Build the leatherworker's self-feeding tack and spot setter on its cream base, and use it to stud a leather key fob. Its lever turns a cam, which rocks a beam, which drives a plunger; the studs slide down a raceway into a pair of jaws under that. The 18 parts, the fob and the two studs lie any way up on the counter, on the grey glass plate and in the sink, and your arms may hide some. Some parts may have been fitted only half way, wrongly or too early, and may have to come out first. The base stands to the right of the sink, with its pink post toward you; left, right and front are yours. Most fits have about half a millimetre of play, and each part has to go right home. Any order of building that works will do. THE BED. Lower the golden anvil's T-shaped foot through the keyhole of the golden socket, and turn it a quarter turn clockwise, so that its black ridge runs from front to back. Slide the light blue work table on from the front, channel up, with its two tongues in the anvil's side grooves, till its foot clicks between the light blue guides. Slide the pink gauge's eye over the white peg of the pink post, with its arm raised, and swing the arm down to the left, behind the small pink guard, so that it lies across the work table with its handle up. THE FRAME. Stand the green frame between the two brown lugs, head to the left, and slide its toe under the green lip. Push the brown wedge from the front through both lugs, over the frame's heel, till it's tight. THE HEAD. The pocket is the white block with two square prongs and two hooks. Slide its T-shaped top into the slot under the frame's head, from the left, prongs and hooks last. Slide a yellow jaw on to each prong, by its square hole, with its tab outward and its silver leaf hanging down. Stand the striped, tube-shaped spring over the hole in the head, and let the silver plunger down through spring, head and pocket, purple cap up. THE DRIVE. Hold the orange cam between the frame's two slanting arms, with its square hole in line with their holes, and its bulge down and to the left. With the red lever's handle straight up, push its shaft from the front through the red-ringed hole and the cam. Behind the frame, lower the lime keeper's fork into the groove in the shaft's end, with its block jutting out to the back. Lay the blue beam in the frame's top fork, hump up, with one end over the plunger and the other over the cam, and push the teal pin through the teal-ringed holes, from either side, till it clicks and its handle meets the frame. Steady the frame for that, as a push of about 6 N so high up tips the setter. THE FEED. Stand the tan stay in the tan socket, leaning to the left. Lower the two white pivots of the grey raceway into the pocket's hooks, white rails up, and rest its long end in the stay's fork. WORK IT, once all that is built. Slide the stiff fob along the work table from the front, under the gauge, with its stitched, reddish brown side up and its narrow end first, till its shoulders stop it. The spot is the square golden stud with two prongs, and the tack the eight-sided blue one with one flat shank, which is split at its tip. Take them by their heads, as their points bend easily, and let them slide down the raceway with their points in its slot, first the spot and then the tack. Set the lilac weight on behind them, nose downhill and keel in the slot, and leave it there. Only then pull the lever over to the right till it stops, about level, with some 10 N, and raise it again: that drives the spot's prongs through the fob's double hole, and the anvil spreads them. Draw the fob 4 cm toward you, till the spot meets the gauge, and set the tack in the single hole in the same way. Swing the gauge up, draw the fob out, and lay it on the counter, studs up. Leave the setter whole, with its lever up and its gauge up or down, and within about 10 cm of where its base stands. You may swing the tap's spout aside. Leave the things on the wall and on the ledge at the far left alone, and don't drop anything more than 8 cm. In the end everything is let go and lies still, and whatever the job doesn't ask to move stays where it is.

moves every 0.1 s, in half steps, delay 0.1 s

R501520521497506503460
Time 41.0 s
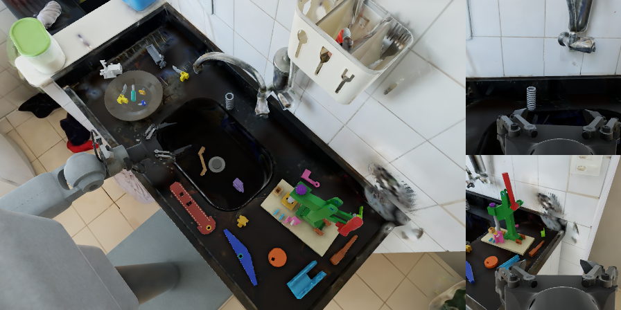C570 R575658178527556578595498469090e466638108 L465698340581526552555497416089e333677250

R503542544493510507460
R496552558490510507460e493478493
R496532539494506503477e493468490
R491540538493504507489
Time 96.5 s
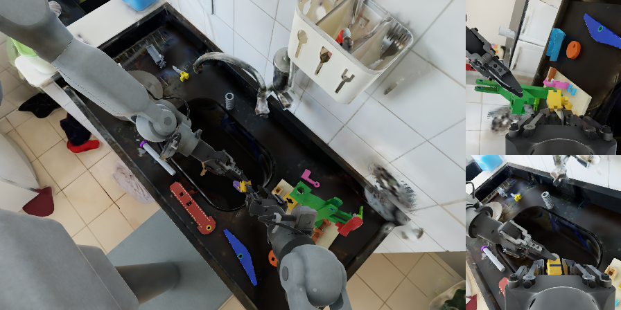C570 R514682295473571566594535500033e537587163 L511696301577546457451587506019e403589352

L504490510506506492490
L503492509505506493490
L501490507505508490490
L502490511505508490490
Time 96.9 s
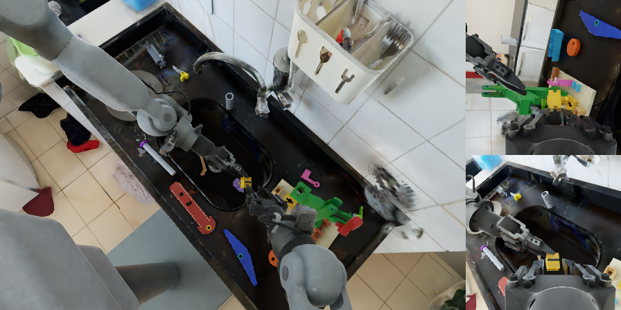C570 R514682295473571565594535500033e536586163 L512693303578543454458590513019e402589352

Re497484508 L501492510506508492490
Re497482508 L501492507506508492490
L501494507505506493490
L501496504
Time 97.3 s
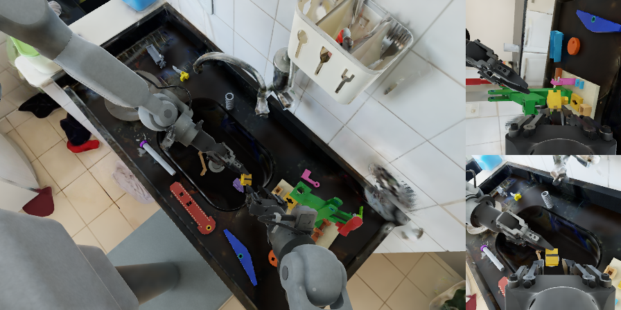C570 R514682295473571565594535500033e536584164 L512692305578540451465592519019e402589352

hold
Le491508503
Le493508504
hold
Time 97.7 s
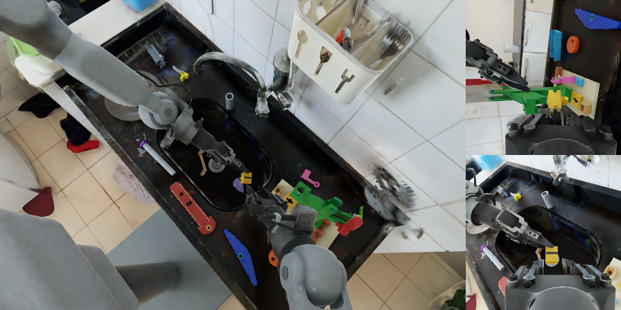C570 R514682295473571565594535500033e536584165 L512692306578540451466592520019e401589353

hold
hold
R494514514
R491524525
R488532525496500498500
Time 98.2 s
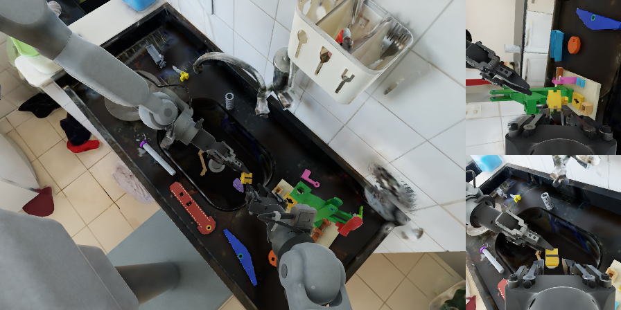C570 R514683297474570566594535500033e537583167 L512691306578539451466592520019e401590353

R489526521
R489520518
R492516512
R495514510
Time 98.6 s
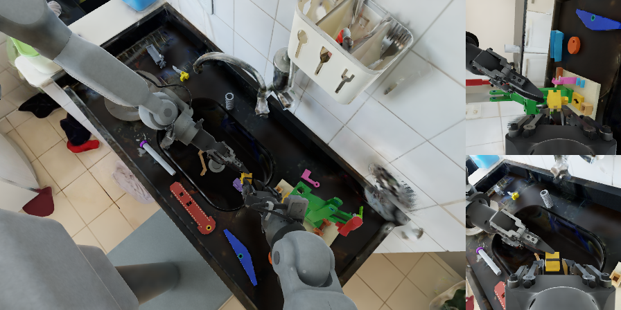C570 R512688301474571565594535499033e539583174 L512691306578540451466592520019e401590353

R497512508
R497508506
R497508506
R498508507
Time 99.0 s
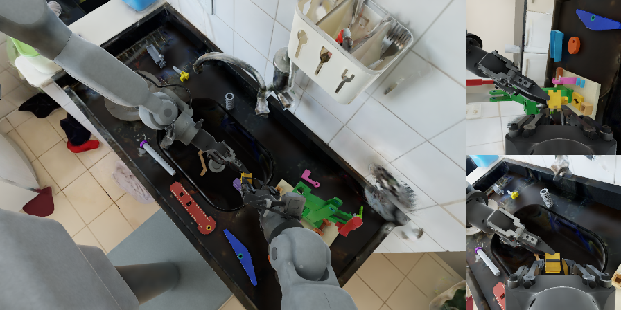C570 R512690302474572565594535499033e539584177 L512691306578540451466592520019e401590353

R497510508
R497508506
R497504503
hold
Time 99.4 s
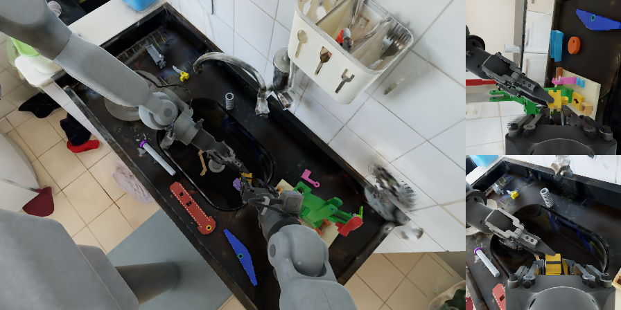C570 R511691303474572565594535499033e540584178 L512691306578540451466592520019e401590353

hold
hold
R503502500
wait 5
R500500500500498500466
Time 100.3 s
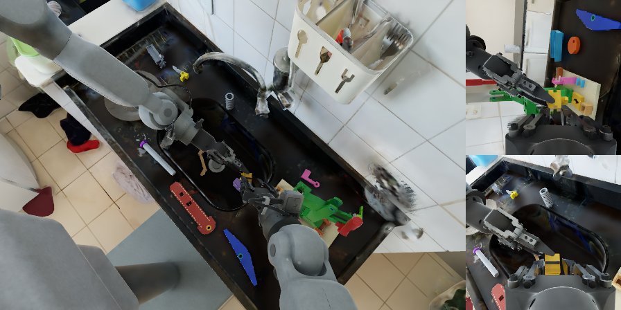C570 R511691303474572565594535499033e540584179 L512691306578540451466592520019e401590353

R500500500500498500466
R500502500500500500477
R500502500500500500477
R501502499500500500477
R501500499
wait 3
L500500500500500500514
L500500500500500500513
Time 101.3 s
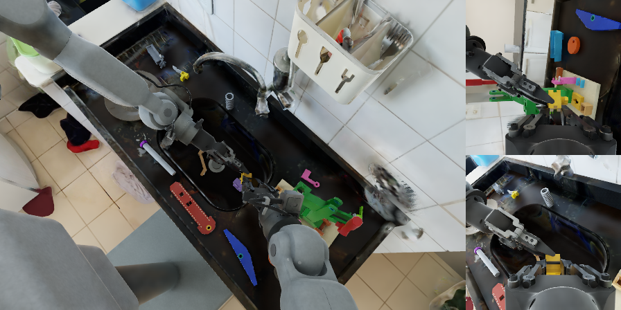C570 R511691303474571565594535500024e540584179 L512691305578540451466592520020e401590353

L500500500500500500511
hold
hold
hold
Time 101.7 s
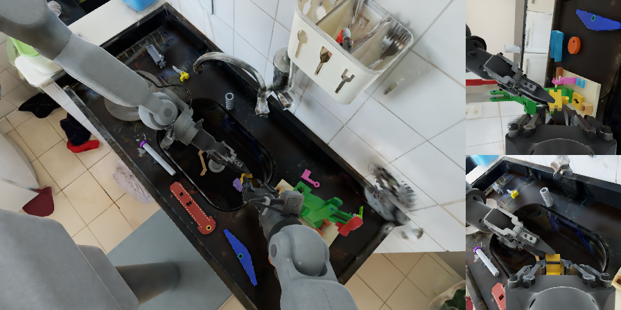C570 R511691303474572565594535500024e540584179 L512691305578539451466592520031e400590353

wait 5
L487494509
L475488517
L458480531
L446474533
L459480527
